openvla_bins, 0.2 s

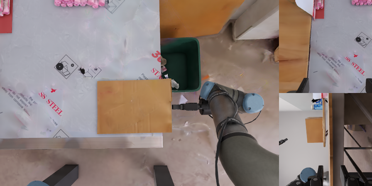R 160 63 846, -100 2 3, 3 7 100, 30. L -567 103 457, 2 -41 91, 100 -3 -3, 88. Camera 1320, -3 -7 -100

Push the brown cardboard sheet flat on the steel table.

133 131 128 128 128 128 89 128 128 128 128 128 128 255
